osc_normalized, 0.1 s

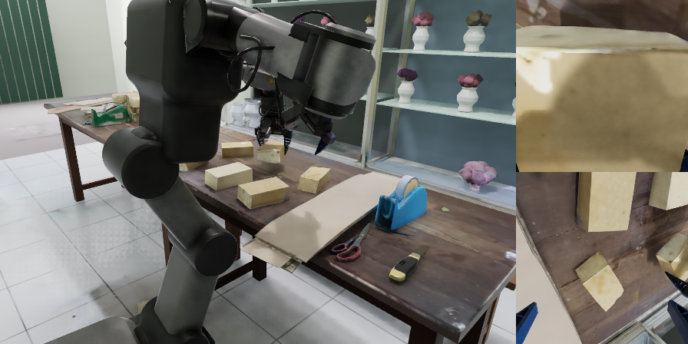R 270 -158 232, 20 53 -83, -2 84 54, 101. L 435 204 71, 7 0 -100, -56 83 -4, 86. Camera -419 -903 514, 54 77 -36, 82 -57 0

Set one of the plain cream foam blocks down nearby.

[0.012, 0.071, 0.004, 0.189, -0.008, -0.014, -1.00, -0.028, -0.069, 0.083, -0.163, -0.054, -0.050, -0.64]
